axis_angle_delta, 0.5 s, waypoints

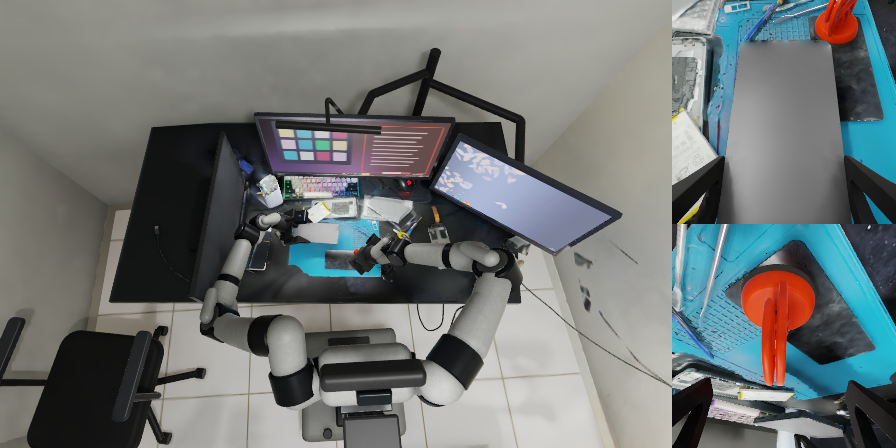R 379 -36 81, 34 34 -88, -71 70 -1, 85. L 470 143 80, -9 -76 -65, -99 11 1, 74. Camera 15 57 1248, 38 -1 -93, -5 -100 -1

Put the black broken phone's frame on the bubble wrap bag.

right position: 0.1 0.0 2.3; rotation: 0.15 -0.99 0.05 0.1; gripper: 9.0
left position: 0.0 0.0 0.0; gripper: 5.5
